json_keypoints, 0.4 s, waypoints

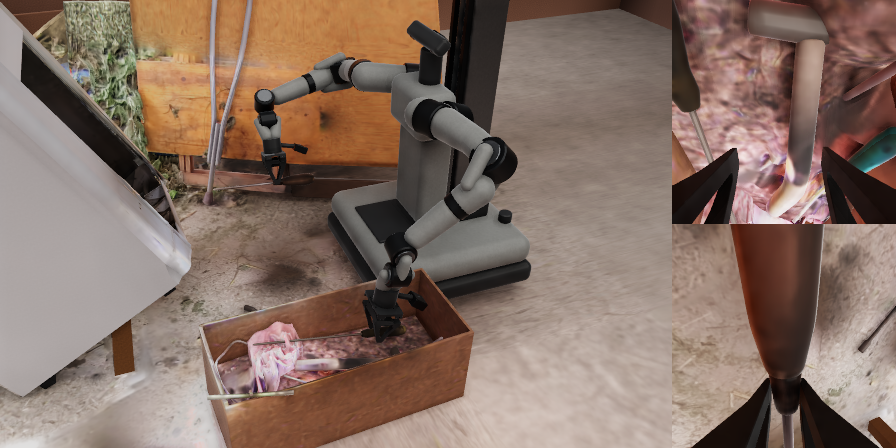R 348 -279 251, 2 35 -94, 10 93 35, 18. L 304 401 184, 21 4 -98, 8 100 6, 51. Camera 832 1478 1323, -30 -77 -56, -93 36 0
{"right": {"points": [345.2, -320.6, 363.2, 345.9, -296.5, 244.1, 349.7, -261.3, 257.2]}, "left": {"points": [279.7, 396.1, 301.3, 307.2, 436.4, 186.0, 301.5, 365.5, 181.9]}}

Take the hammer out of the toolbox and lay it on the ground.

{"right": {"points": [345.3, -320.5, 363.2, 346.8, -288.2, 247.2, 348.9, -269.5, 254.2]}, "left": {"points": [290.4, 412.7, 305.1, 316.6, 457.0, 190.9, 308.4, 385.8, 184.1]}}
